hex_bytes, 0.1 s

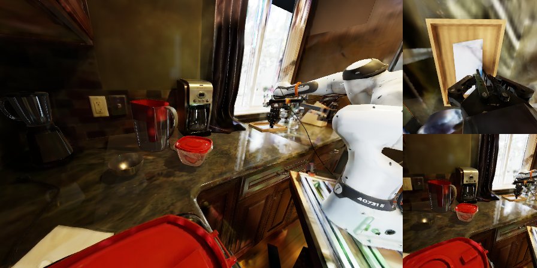R 593 334 1072, 1 100 0, 31 -1 -95, 9. Camera 362, 1 37 93, 100 -4 0

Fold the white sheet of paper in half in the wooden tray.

800800800800800800FFD
